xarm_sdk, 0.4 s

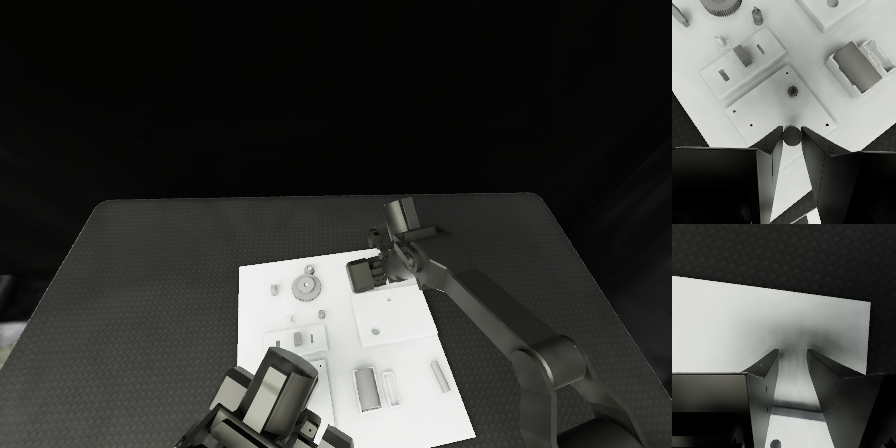R 553 -118 21, 41 10 -90, 23 -97 0, 26. L 295 66 75, 35 -21 -91, -53 -85 -1, 14. Camera 232 25 602, 61 -6 -79, -7 -100 3
right.set_servo_cartesian([552.5, -118.1, 20.7, -179.7, -25.3, 13.5])
right.set_gripper_position(252)
left.set_servo_cartesian([295.0, 66.3, 75.2, -179.7, -24.0, -32.0])
left.set_gripper_position(135)

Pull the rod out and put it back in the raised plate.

right.set_servo_cartesian([551.7, -117.9, 15.9, -179.7, -24.4, 13.3])
right.set_gripper_position(253)
left.set_servo_cartesian([296.1, 66.1, 86.0, -179.7, -24.1, -32.0])
left.set_gripper_position(83)
